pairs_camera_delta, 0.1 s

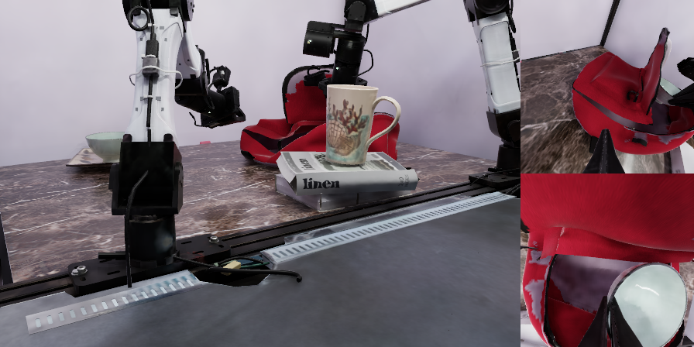R 183 -136 1100, -7 80 60, 74 -36 57, 6. L -46 -136 1116, 59 18 78, 80 -26 -54, 0. Camera 269, -1 -97 -25

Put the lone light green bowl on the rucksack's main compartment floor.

R: position x=+7 y=+19 z=+2 rotation rx=-3.9 ry=-0.3 rz=-0.6 grip=-6 | L: position x=+0 y=+0 z=+0 rotation rx=+0.1 ry=+0.0 rz=+0.1
